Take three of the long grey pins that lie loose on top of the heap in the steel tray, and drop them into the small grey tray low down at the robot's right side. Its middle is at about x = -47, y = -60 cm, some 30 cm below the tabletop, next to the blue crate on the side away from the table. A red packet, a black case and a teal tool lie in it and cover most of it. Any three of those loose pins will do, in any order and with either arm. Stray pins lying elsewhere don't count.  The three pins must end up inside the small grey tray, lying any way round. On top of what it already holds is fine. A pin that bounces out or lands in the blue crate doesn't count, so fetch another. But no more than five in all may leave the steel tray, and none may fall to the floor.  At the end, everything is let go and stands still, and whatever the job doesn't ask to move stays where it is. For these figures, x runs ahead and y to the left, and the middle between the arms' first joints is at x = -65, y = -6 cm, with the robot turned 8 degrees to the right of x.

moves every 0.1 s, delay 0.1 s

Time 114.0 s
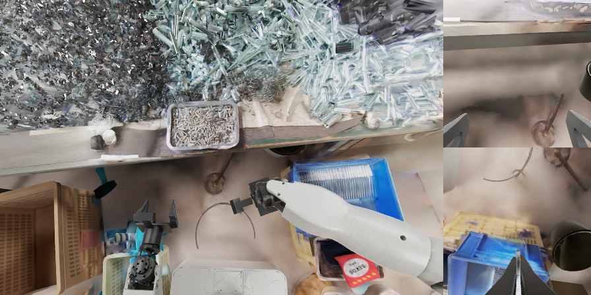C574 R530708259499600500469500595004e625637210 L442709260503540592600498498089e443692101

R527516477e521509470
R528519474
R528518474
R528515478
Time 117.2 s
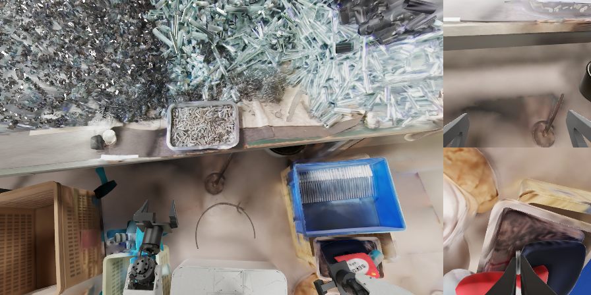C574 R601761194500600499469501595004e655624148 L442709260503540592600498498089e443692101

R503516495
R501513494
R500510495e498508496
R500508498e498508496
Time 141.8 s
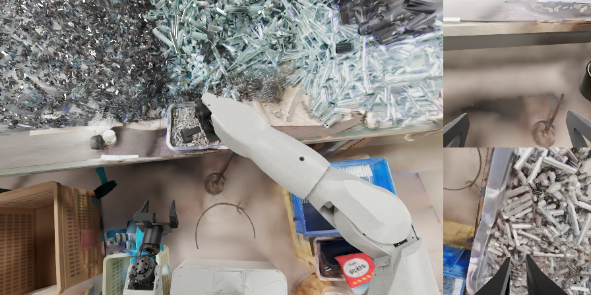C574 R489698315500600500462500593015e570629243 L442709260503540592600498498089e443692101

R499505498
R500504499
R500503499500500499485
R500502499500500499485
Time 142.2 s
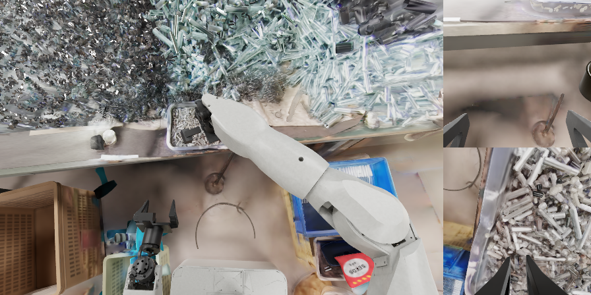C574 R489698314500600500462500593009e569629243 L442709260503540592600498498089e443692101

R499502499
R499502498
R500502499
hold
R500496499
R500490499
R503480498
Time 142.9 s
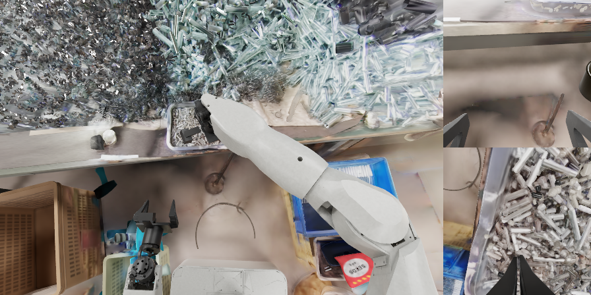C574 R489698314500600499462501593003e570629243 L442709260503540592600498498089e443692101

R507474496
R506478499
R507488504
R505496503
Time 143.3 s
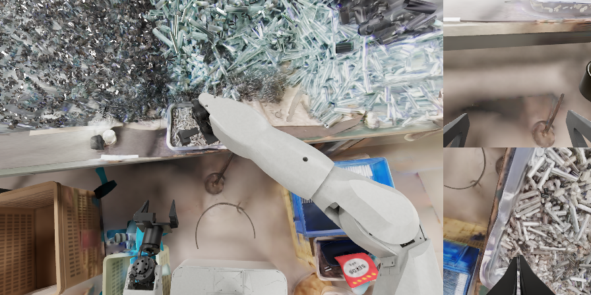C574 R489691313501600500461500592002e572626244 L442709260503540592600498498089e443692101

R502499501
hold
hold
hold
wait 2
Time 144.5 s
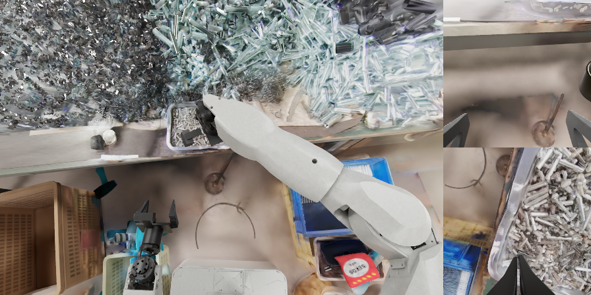C574 R492690309500600500462500592002e577625243 L442709260503540592600498498089e443692101

R530499476
R530502476
R529503475500501500498
R528505475
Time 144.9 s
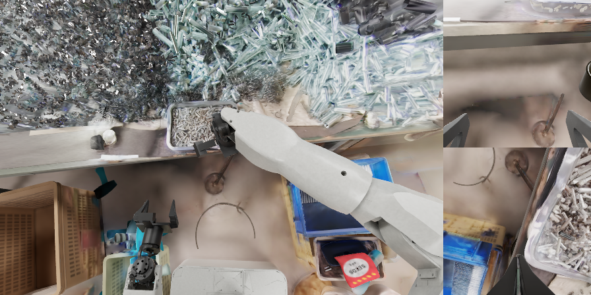C574 R502689299500600500464500593002e591625238 L442709260503540592600498498089e443692101

R529508475
R529509475500502500498
R527509475
R527512477
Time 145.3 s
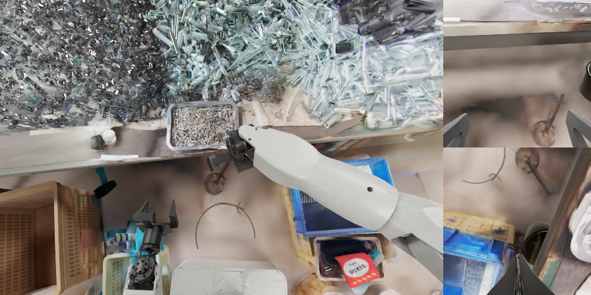C574 R513692287499600499466500594002e605627231 L442709260503540592600498498089e443692101

R527514477500501500498
R526514477
R527516476500501499498
R527517476500501499498
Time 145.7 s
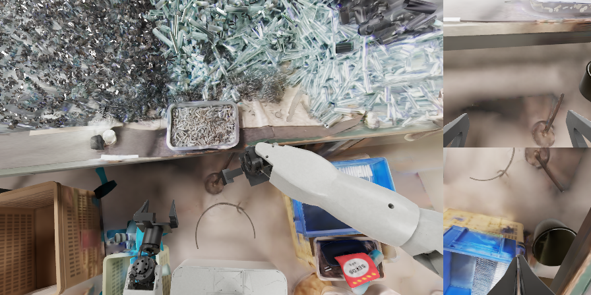C574 R523697278500600500467500594002e615629223 L442709260503540592600498498089e443692101

R525516477e524513476
R526517477e523515474
R526520474
R525519474
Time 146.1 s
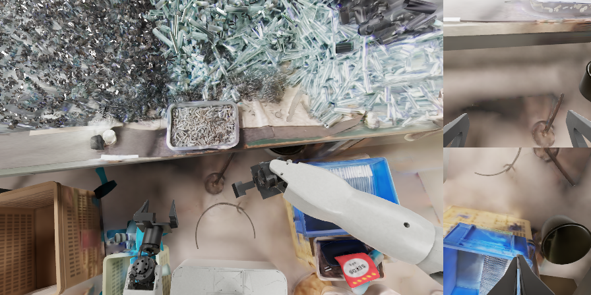C574 R530702270500600500468500595002e622632216 L442709260503540592600498498089e443692101

R526517477
R526516477
R525516477
R525517476e520508471
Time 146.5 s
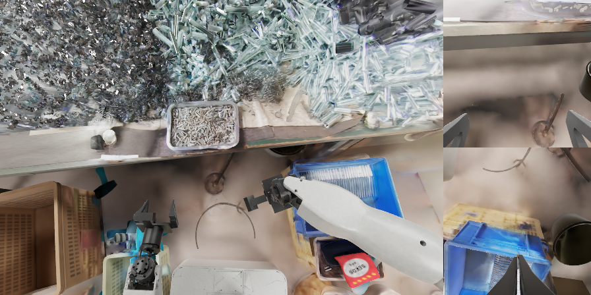C574 R540708261500600499468500595002e630634206 L442709260503540592600498498089e443692101

R525518476e520508469
R525519474
R526519473
R526516476
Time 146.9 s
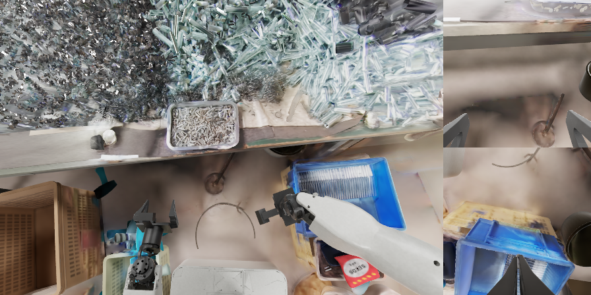C574 R548715252500600499468501595002e637635195 L442709260503540592600498498089e443692101

R525516477
R525516477
R526518474
R525516475
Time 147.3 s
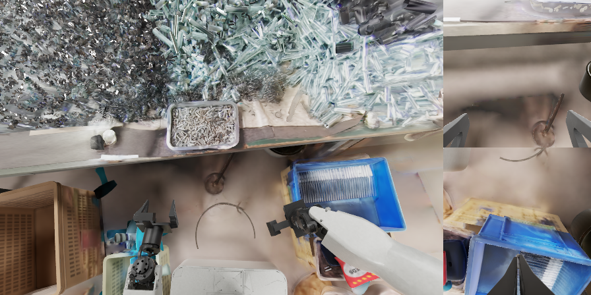C574 R558721242500600500468500595002e644634184 L442709260503540592600498498089e443692101

R526516475e514498470
R525516476e513498470
R524518474
R526519472
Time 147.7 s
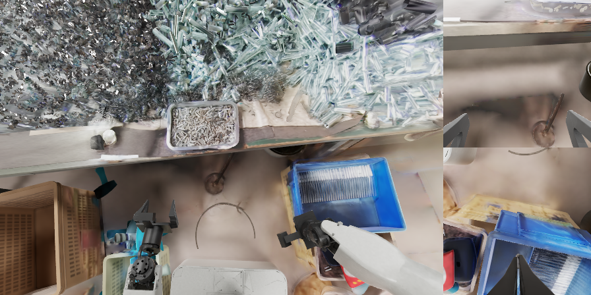C574 R566727234500600500468500595002e648632175 L442709260503540592600498498089e443692101

R526517474
R525516476
R525516476
R525517475
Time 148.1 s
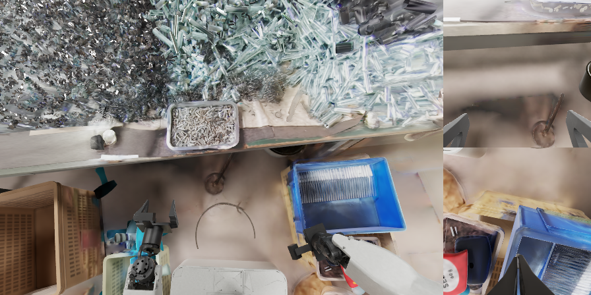C574 R576734224500600500468500595002e652629165 L442709260503540592600498498089e443692101

R524516476
R525518476
R524520476
R524520477
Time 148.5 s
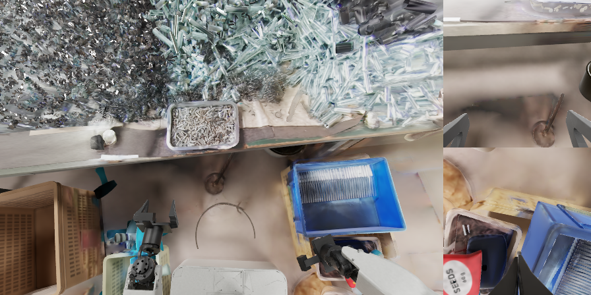C574 R584740215499600500467500595000e654625158 L442709260503540592600498498089e443692101

R523523478
R521525480e502502485
R500500500
R500500500
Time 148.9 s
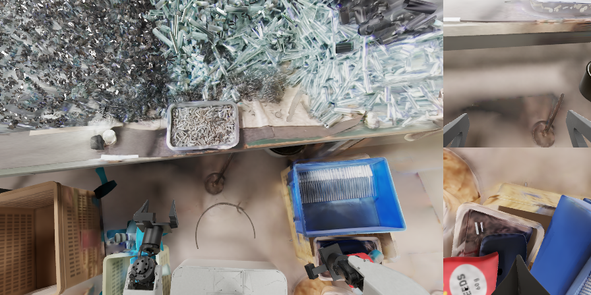C574 R591747208500600499468501595000e655624154 L442709260503540592600498498089e443692101

R499500503
R502502503
hold
hold
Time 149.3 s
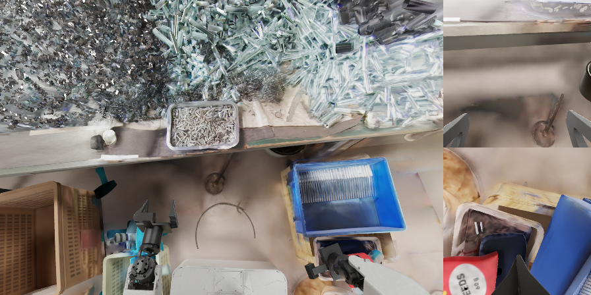C574 R591747209500600499468501595000e655625154 L442709260503540592600498498089e443692101

hold
R490503501501500500514
R481506502501500500514
R469509504500500500513
R460511505
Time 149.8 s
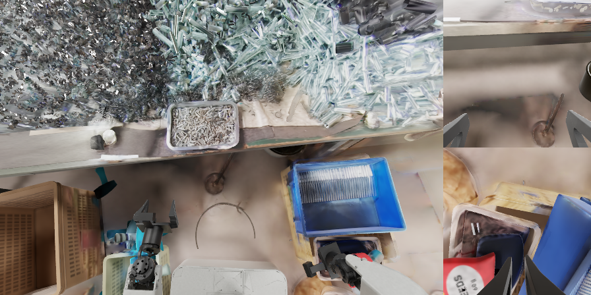C574 R588748210501600500469500595013e654627156 L442709260503540592600498498089e443692101

R458512505
R462517505501500498500
R467522504502502496500e479539514
R467525503501502495500e476541513
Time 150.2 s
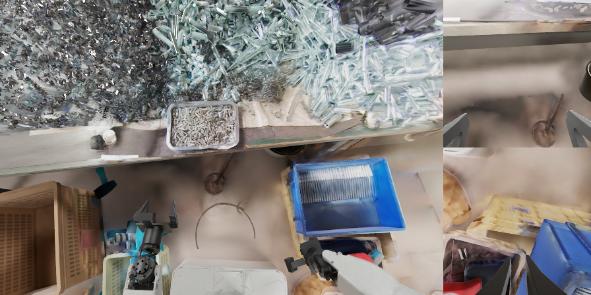C574 R575752213503600501469500595014e648638163 L442709260503540592600498498089e443692101

R475533498500503495500
R483539496500502496500
R490539500501502496500
R496539500501503495500
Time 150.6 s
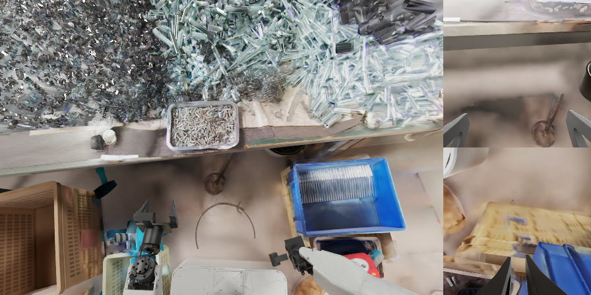C574 R566767214511599502473501596014e639653168 L442709260503540592600498498089e443692101

R498539500502503494500e479530497
R497538500502502495500e478530495
R495540494500502496500
R498541493500503495500
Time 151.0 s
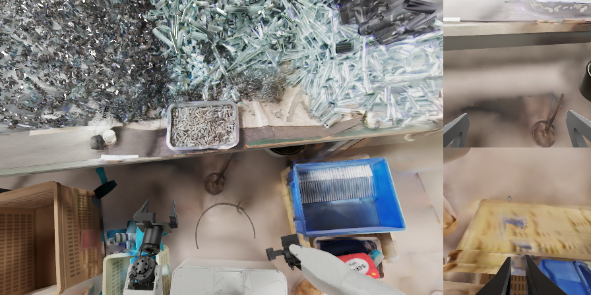C574 R567781215519598504477501597014e632663168 L442709260503540592600498498089e443692101

R499539500501503495500
R499538500501503495500
R500538500502502495500e474528491
R501538499502502495500e473528488
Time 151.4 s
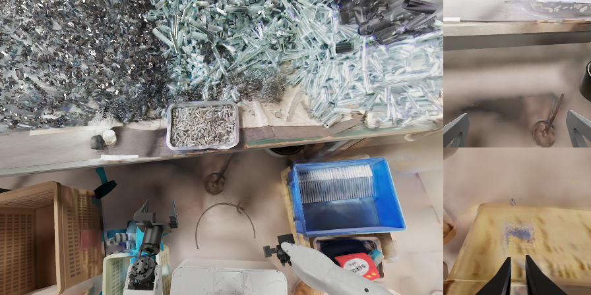C574 R569794216526596505481501598014e624671168 L442709260503540592600498498089e443692101

R504540493500503495500
R507540491499503495500
R508537497501503495500
R508533500501502497500
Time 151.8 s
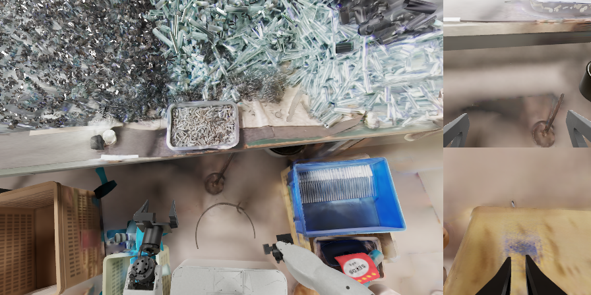C574 R573809215534594505484500599014e614680166 L442709260503540592600498498089e443692101

R506528500501501498500e478517489
R505523499e481515489
R504520495500501499500
R503517493
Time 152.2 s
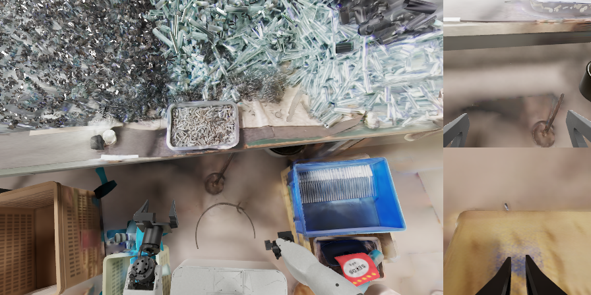C574 R577820216537593506486499599014e606686163 L442709260503540592600498498089e443692101

R501512496
R500509501
R501508501
R501507501
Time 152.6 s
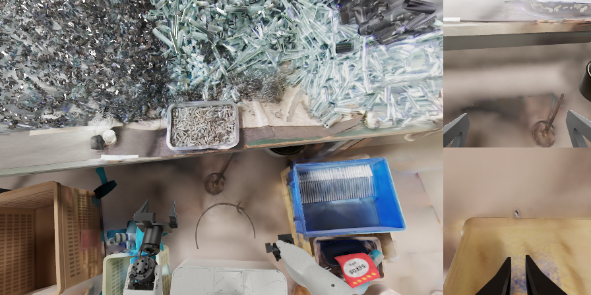C574 R578824214537593505486500599014e603688162 L442709260503540592600498498089e443692101

R500507501e491506494
R500507501e490506494
R500508497
R498506494
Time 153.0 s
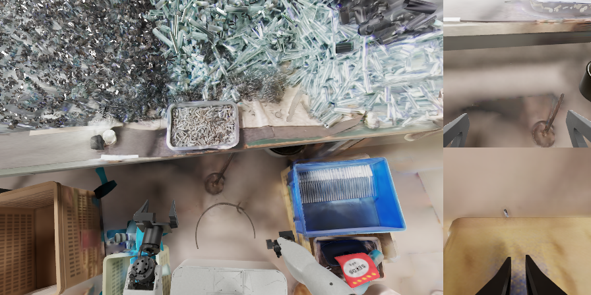C574 R579825217537593507487498599014e601689162 L442709260503540592600498498089e443692101

R498503496
hold
hold
hold
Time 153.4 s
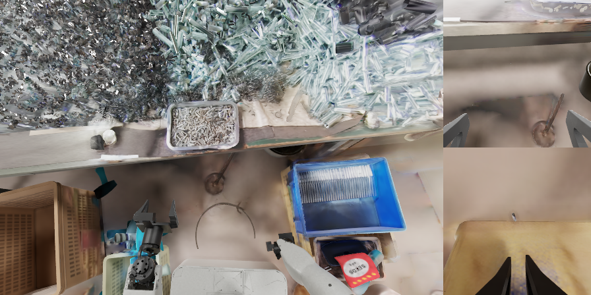C574 R579827215537593506486499599014e600690161 L442709260503540592600498498089e443692101

hold
hold
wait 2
R504511500
R508522500
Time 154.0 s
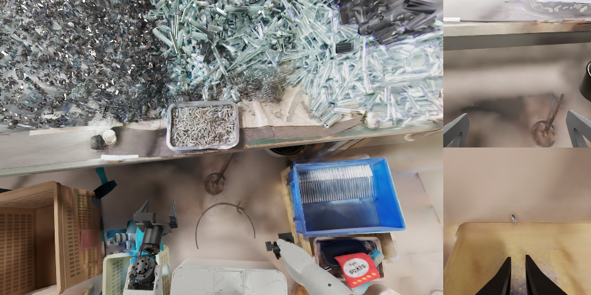C574 R579827215537593506486499599014e599690161 L442709260503540592600498498089e443692101

R510527499
R507524500
R504519500
R503515500
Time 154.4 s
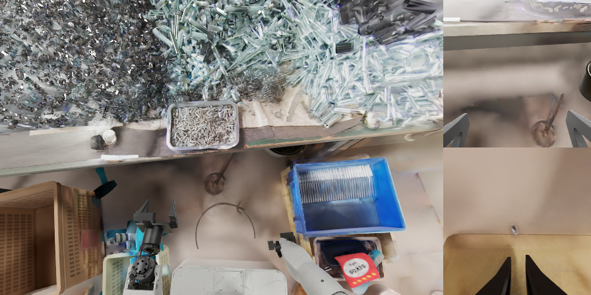C574 R583837215537593506486499599014e591694162 L442709260503540592600498498089e443692101

R503513500
R503511500
R502508501
R501504503
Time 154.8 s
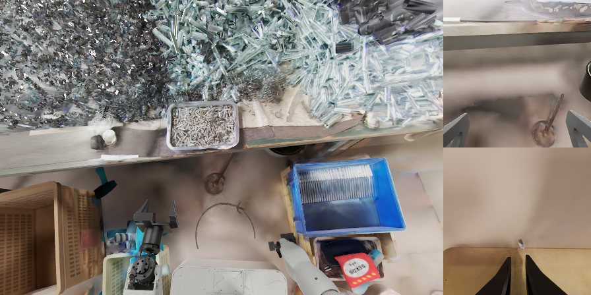C574 R585842214537593505486500599014e585696163 L442709260503540592600498498089e443692101

R501504503
R502506503
R502507501
R501506501
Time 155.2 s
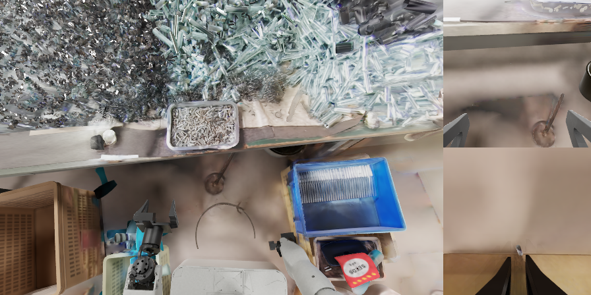C574 R585845214537593505486500599014e580697165 L442709260503540592600498498089e443692101

R501503501
R501501502
R502499502
R502499502
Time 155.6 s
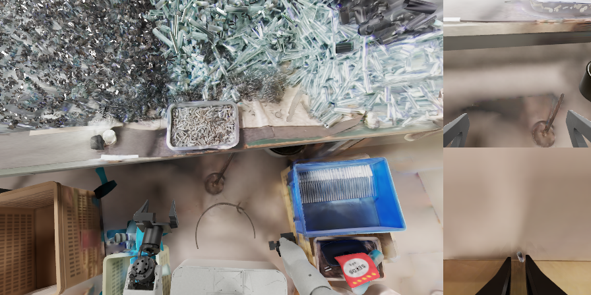C574 R585846214537593505486500599014e577697166 L442709260503540592600498498089e443692101

R502499501
R501499502
hold
R502501501
R503502502
R505503502
R505502502
R504502501
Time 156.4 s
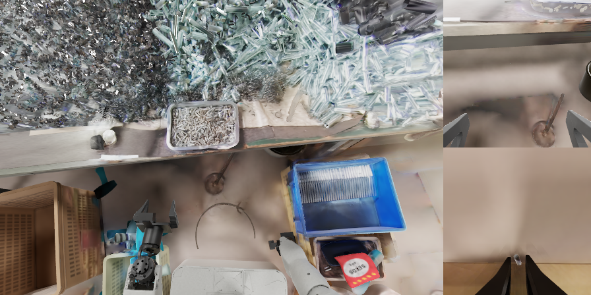C574 R585847215537593505486500599014e576698166 L442709260503540592600498498089e443692101

R501503501
R502503501
R501502503
R501502504
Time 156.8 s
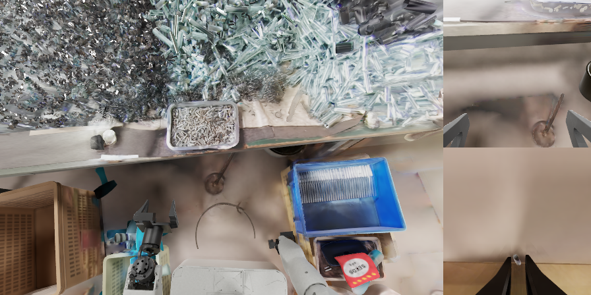C574 R585847215538592503488502599013e574698167 L442709260503540592600498498089e443692101

R501502504
R501502503
R501502503
R501502503
R501502503
R501502503
R501502504
R501502504
R501502503
R501502503
R502501503
R504501502
R504501503
R504501503
R504501504
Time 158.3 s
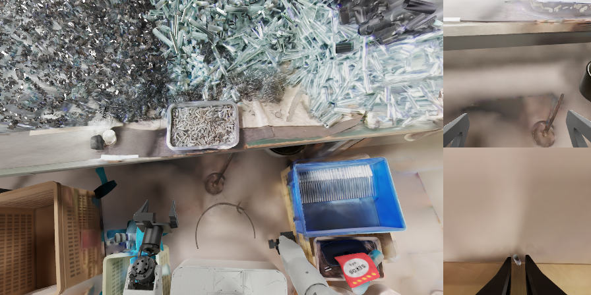C574 R585847215537593503488501599013e574698167 L442709260503540592600498498089e443692101

R503501503
R503501503
R504501503
R504501504
R504501503
R503501503
R503501503
R503501503
R504501503
R504501503
R504501504
R503501503
R503501503502498500495
R504501503502498500495
R504501502
R504501500
R504501500
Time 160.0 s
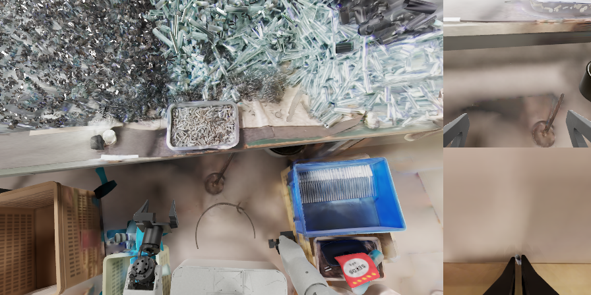C574 R585847216537593505487500599006e574698168 L442709260503540592600498498089e443692101

R504501501
R504501501
R504501500
R504501501
R504501501
R504501501
R504501501
R504501501
R504501501
R504501501
R504501501
R504501501
R504501500
R504501500
R504501501
R504501501
R504501501
R504501501
R504501501
R502501501
R501501500
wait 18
R500501500
R500500501
R498500500
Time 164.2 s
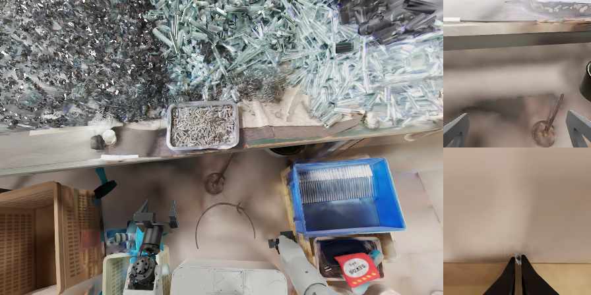C574 R585847216537593505487500599006e574698168 L442709260503540592600498498089e443692101

R498500499
R495499498
R492499497
R489499496
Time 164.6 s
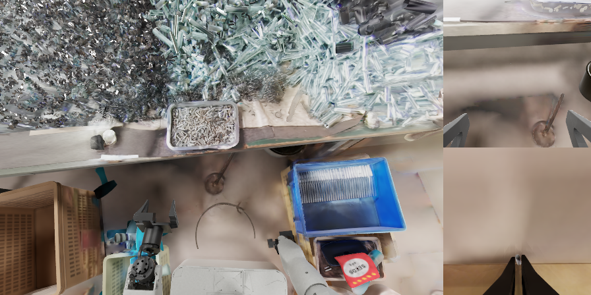C574 R583846217537593506487498599006e574698167 L442709260503540592600498498089e443692101

R489500495
R490500495
R493500496
R494500496
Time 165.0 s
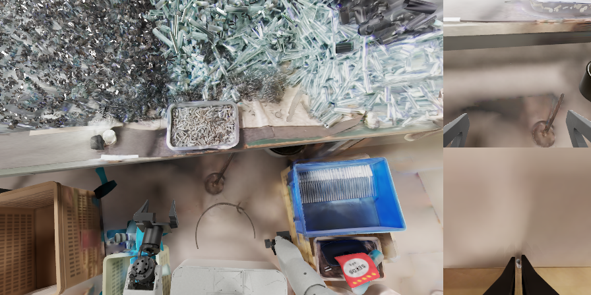C574 R580846216537593506487498599006e574698167 L442709260503540592600498498089e443692101

R493500496
R493500496
R492500495
R495500496
